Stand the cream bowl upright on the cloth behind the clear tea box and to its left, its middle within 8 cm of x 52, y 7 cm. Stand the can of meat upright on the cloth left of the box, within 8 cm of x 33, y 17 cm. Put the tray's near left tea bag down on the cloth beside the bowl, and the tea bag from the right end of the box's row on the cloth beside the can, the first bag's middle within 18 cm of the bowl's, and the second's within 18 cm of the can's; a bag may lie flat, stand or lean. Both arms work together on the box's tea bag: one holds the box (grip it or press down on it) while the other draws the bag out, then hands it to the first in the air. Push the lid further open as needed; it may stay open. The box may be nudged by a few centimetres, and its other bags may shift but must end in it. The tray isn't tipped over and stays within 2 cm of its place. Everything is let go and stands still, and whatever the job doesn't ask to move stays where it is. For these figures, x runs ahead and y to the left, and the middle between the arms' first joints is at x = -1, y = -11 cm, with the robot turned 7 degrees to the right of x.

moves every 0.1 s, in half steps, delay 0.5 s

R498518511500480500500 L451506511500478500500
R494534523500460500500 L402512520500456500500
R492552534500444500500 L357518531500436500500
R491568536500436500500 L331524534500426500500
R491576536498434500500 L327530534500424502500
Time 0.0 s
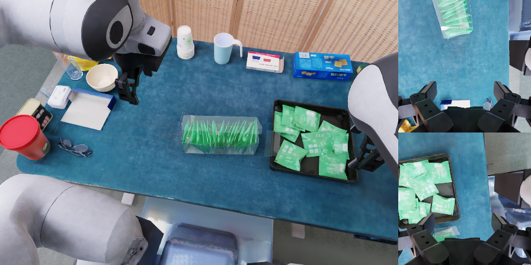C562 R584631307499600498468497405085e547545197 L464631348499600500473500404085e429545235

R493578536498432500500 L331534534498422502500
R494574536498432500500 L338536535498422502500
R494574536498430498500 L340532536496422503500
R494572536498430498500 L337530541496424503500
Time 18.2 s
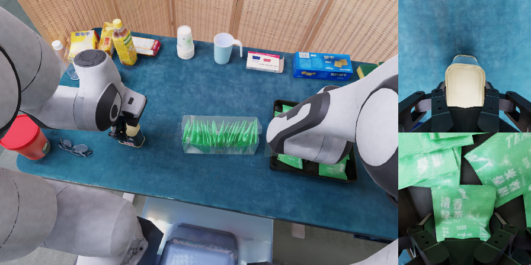C562 R578702334500600499589500454085e562548271 L441688349500600499475499403045e437537277

R500496498
hold
R500496498
hold
hold
R499498496
R499500496
R499500494
R499500494
R499500494
R499500496
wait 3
R500500500500500498460 L500500500500500500525
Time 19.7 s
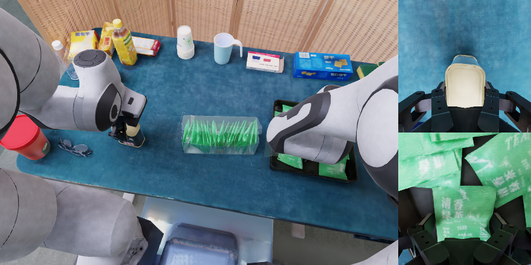C562 R578702334500600500589500454085e562547271 L441687349500600500475500403045e436537276

R500500500500500498460 L500500500500500500525
R500500500500500498460 L500500500500500500525
R500500500500500498460 L500502498500500500518
R500502498500500498460 L499504496498500500509
R500502498500500500460 L499506494
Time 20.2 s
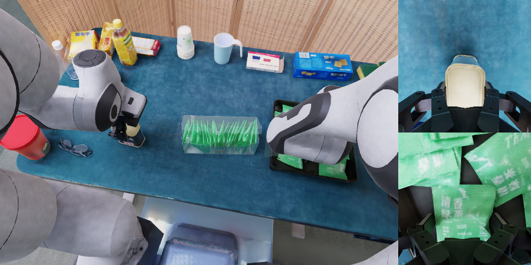C562 R578702334500600499589500454083e562547271 L441687349500600500475500403045e436537276

R500502500500500500460 L499506494
L499506496
L500504498
L500504500
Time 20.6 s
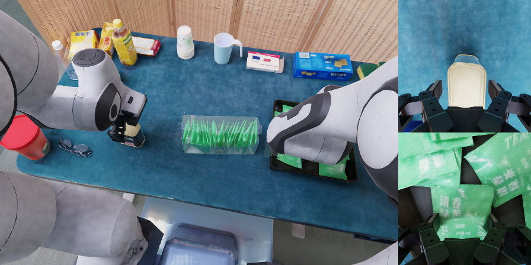C562 R578702334500600500589500454067e562547271 L441687350501600501475501403070e436537275

hold
hold
hold
hold
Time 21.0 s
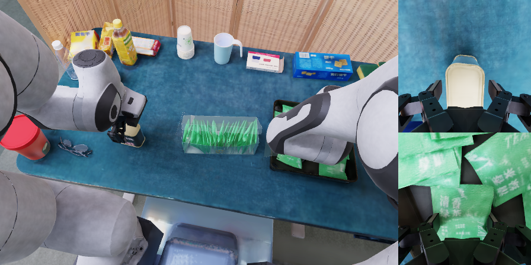C562 R577702334500600499589500454067e562547271 L441687349501600500475500403070e436537275

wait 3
L499500504
L499498504
hold
hold
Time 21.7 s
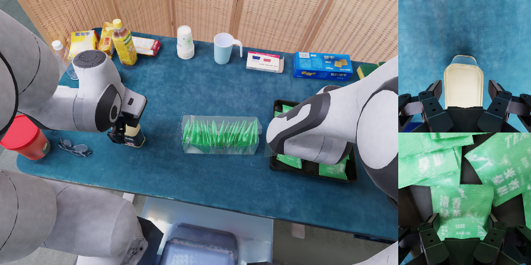C562 R577702334500600499589499454067e562547271 L441687348501600500475500403070e436537276

hold
hold
R499476496 L500480498
R498452490 L500462498
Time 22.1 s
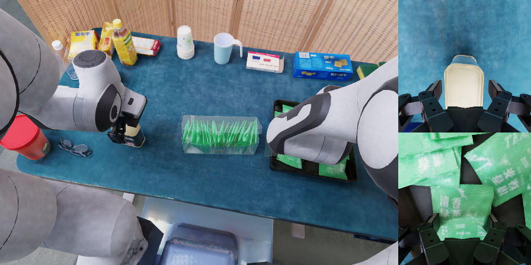C562 R578702334500600499589500454067e562547271 L441687349500600500475500403070e436537276

R500422492 L500448500
R502398491 L502440500504504499500
R505382495 L502438498504506501500
R501398494 L499448494504506501500
R499402496 L499450494504514501500
